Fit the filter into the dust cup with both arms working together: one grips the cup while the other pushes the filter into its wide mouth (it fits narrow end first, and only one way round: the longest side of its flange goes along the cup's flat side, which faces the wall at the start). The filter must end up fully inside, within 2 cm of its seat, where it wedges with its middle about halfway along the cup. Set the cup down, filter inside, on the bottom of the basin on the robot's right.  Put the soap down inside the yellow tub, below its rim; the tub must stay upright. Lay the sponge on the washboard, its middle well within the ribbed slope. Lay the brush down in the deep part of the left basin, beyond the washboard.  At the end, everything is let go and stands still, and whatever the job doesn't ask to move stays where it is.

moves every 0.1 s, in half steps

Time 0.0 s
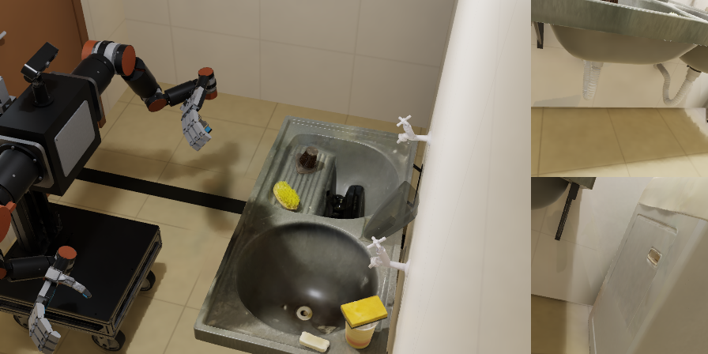C542 R353929572590536475537470588141e275922611 L447928794575562478509458410145e388916834 E500534

R500486500e500486500 L500486500e500486500 B500500501
R500472500e500472500 L500472500e500472500
R500464500e500464500 L500464500e500464500
R500464500e500464500 L500466500e500464500
R500466500e500464500 L500466500e500464500
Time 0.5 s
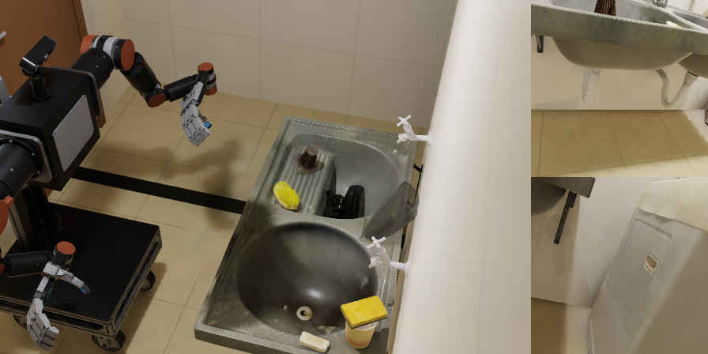C542 R353923572590536475537470588141e275916611 L447922794575562478509458410145e388910834 E500534

R500466500e500466500 L500464500e500466500
R500464500e500466500 L500464500e500466500
R500464500e500464500 L500466500e500464500
R500464500e500464500 L500464500e500464500
R500464500e500464500 L500464500e500464500
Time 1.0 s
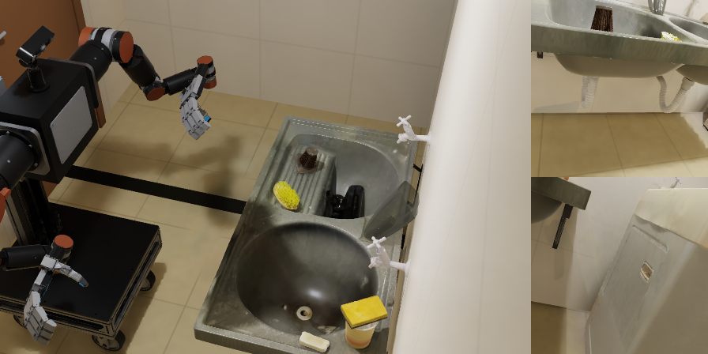C542 R353913572590536475537470588141e275907611 L447912794575562478509458410145e388901834 E500534

R500466500e500464500 L500466500e500464500
R500466500e500466500 L500464500e500464500
R500464500e500466500 L500464500e500466500
R500464500e500466500 L500466500e500466500
R500464500e500464500 L500464500e500464500
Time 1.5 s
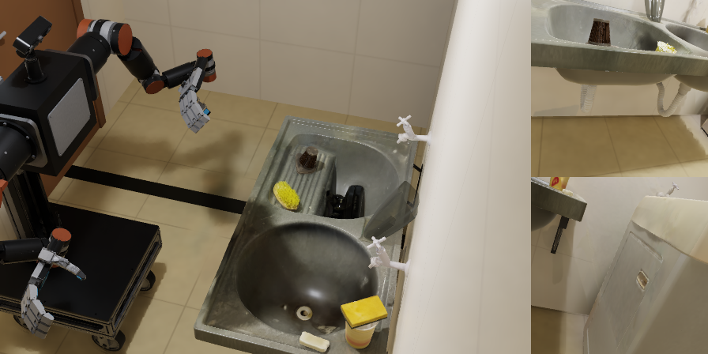C542 R353905572590536475537470588141e275898611 L447904794575562478509458410145e388892834 E500534

R500464500e500464500 L500464500e500464500
R500466500e500464500 L500466500e500464500
R500466500e500464500 L500464500e500464500
R500476500e500476500 L500476500e500476500
R500490500e500492500 L500492500e500492500
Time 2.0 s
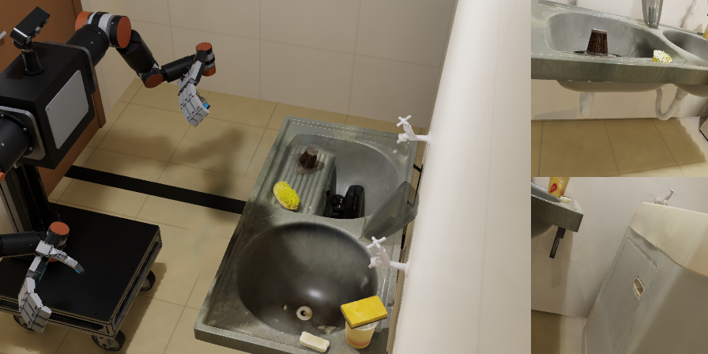C542 R353898572590536475537470588141e275891611 L447896794575562478509458410145e388885834 E500534

Re500498500 Le500498500
Re500498500 Le500498500
Re500498500 Le500498500
Re500498500 Le500498500
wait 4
R510508499503498503500 L496498495502498508494
R521516500507494508500 L492498488504498513494
R542532500513488515500 L486492475507496525494
R559546501519484522500 L477488463511492538493e493500506
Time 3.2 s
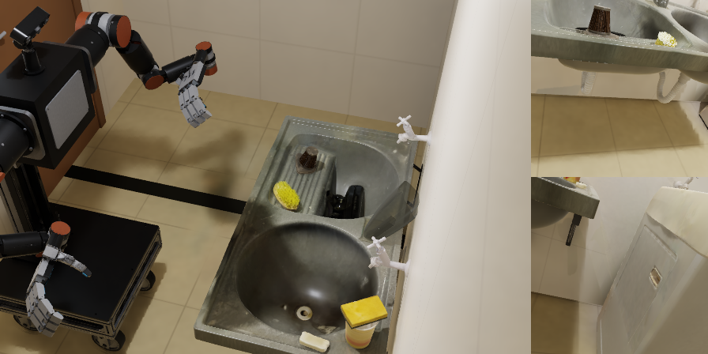C542 R360904572587546484534466588141e276892609 L445895790563576484519465408132e389885831 E500534

R574558503523478529495 L469478451512488547488e494500502
R587568504527474534495 L456474442515488556489
R591564517526468532500 L456456436510486555490
R590558530524464533500 L456444434505484553491
R586552544522458533494e535504454 L462446440502486543490
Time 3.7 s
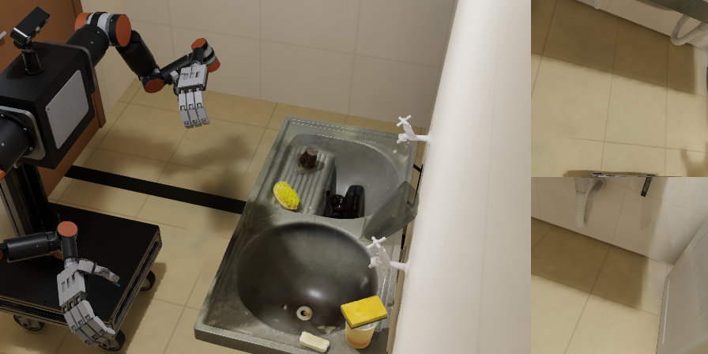C542 R382921576568571518523456587135e282893604 L433886775520598498542489410105e390886826 E500534

R583546557520452532494e540504451 L466450449502490535494
R575536570515448531495 L478464467500492523495
R569526578515446529500 L488478481500496513500
R558514585509442524500 L493490492500498506500
R547502588506438519500
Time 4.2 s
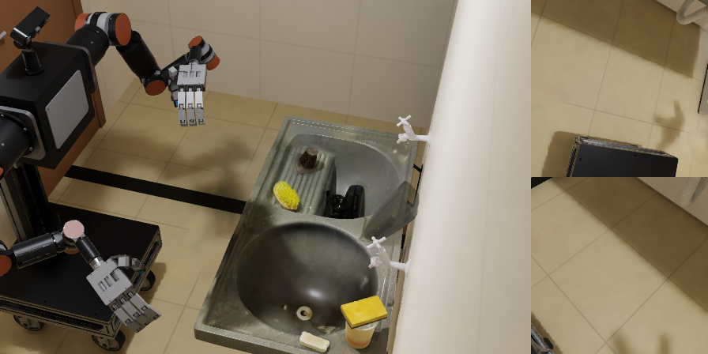C542 R402931599519580556489445583127e292893593 L428878767501600499549499413099e392885822 E500534

R535494592505436515495
R527486590501436512494
R514480590498434509500e540488453
R506472590497434505500
R498466584496432499494
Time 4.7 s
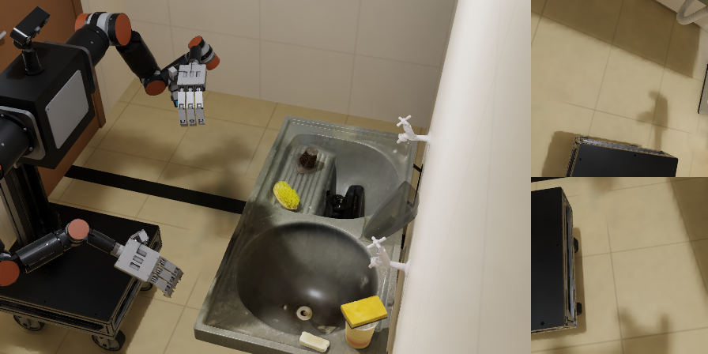C542 R406927625474581553446442561119e302890582 L428878767501600499549499413099e392885821 E500534

R490460580496434495493
R482456572495436491500 Le502500487
R479450571494436485500 Le502500487
R473444564494436481494
R469440559498438478494
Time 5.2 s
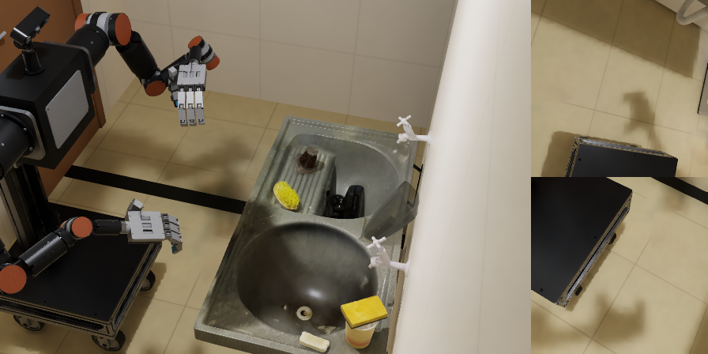C542 R399914646459587526413454517108e313882567 L428878767501600499549499413099e392885820 E500534

R464436554498440473495
R463432551501442468500
R468438541502450472500
R474446531503460474500
R481462520503474480500
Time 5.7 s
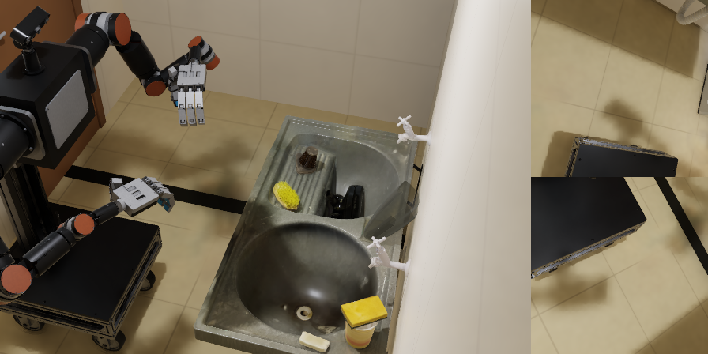C542 R390897658475596511406479473104e322870556 L428878767501600499549499413099e392885820 E500534

R489478512501484489500
R495490506501492496500
hold
hold
hold
hold
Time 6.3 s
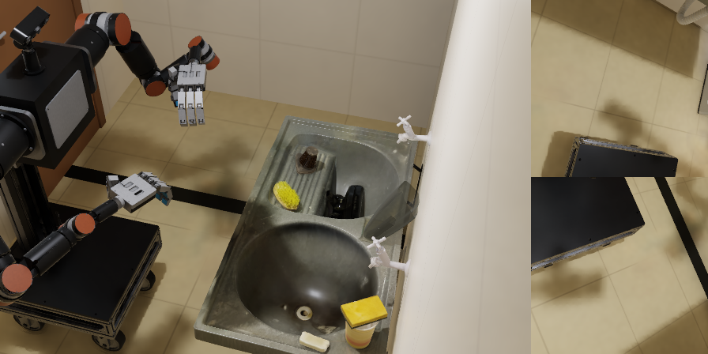C542 R389895659478597511407482468104e323868554 L428878767501600499549499413099e392885820 E500535

E500546
E500546
E500518
hold
hold
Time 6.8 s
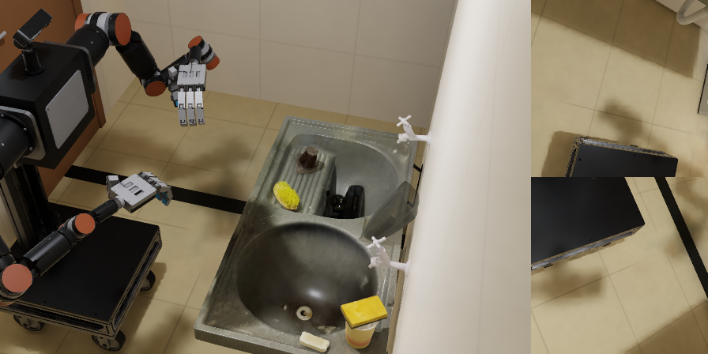C542 R389895659478597511407482468104e324868554 L428878767501600499549499413099e392885820 E500543

B505501502
B509503503
B514504504
B518505505
B519506505
B520507506
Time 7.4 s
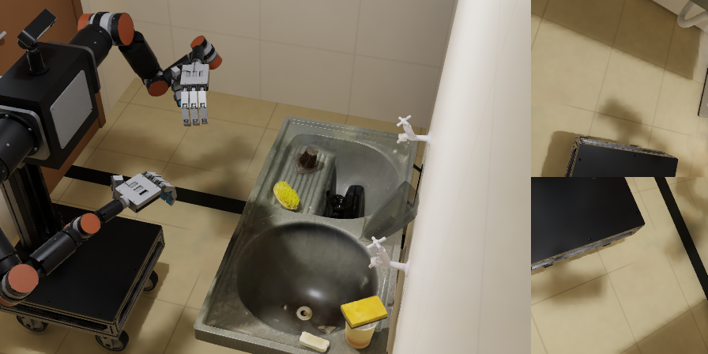C542 R394895659477597510407482467104e328868554 L431878768501600499550499413099e395885820 E500543

B520507506
B520507506
B520507506
B520507506
B520507506
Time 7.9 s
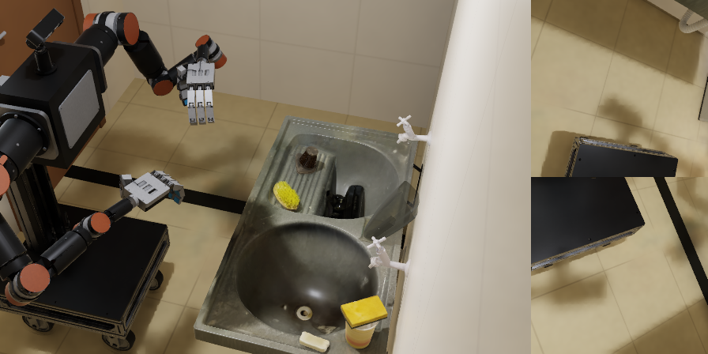C542 R401895660477597510408482466104e336868554 L437878769501600499551499414099e400885821 E500543

B520507506
B520507506
B520507506
B520507506
B520507506
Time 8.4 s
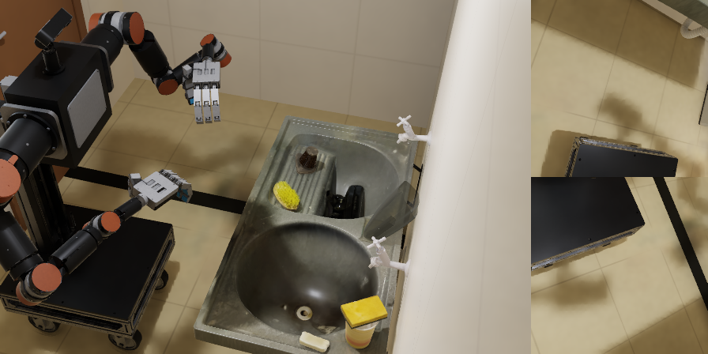C542 R407895661477597510408482465104e345868555 L442878771501600499552499415099e405885822 E500543

B520508506
B520508505
B520508506
B520507506
B520507506
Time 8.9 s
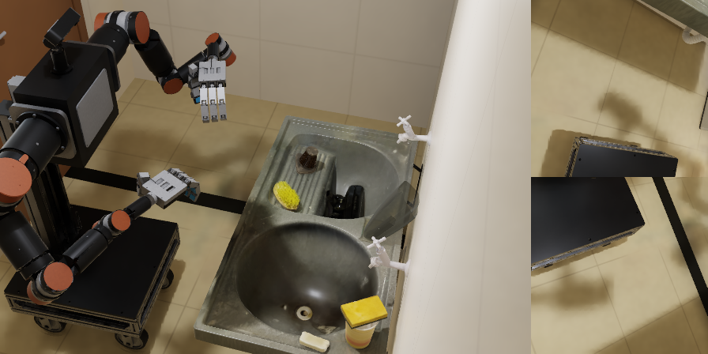C542 R414895663477597510409482464104e353868555 L448878773501600499553499415099e410885824 E500543

B520507506
B520507506
B520507506
B520507505
B520507506
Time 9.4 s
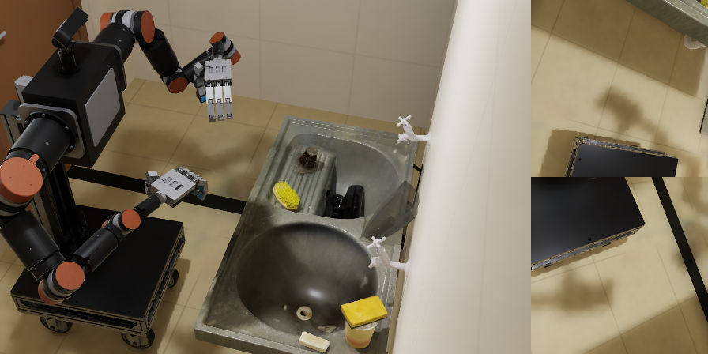C542 R421895664477597509409482463104e361868556 L453878774501600499554499416099e414885825 E500543

B520507506
B520507506
B520507506
B520507506
B520507506
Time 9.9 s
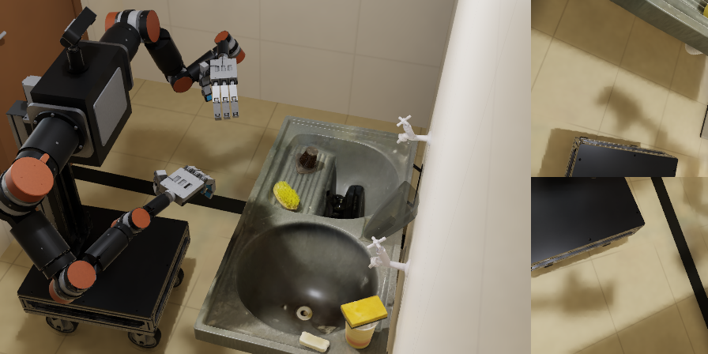C542 R428895665477597509409482462104e369868557 L458878776501600499555499417099e419885826 E500543

B520507506
B520507506
B520507506
B520507506
B520507506
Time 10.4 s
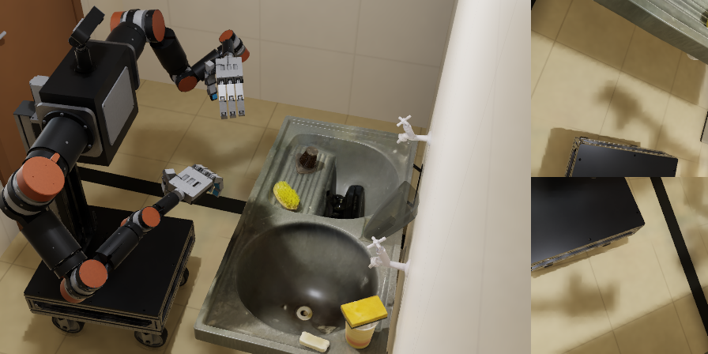C542 R435895667477597509410482460104e377868557 L464878778501600499556499417099e424885828 E500543

B520507506
B520507506
B520507506
B520507506
B520507506
